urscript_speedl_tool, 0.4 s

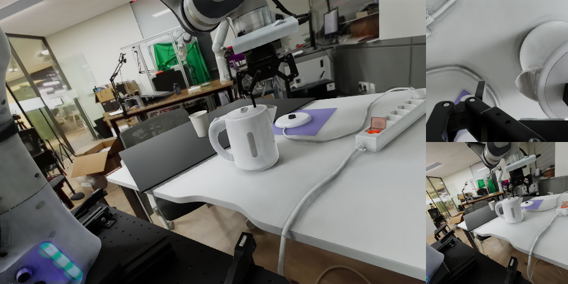R 124 142 560, 6 100 -1, -99 6 13, 89. Camera 307, -10 34 93, 96 29 0

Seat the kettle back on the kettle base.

speedl(in_tool([0.001, 0.067, -0.020, 0.12, -0.11, 0.62]), a=5)
rq_move(1)
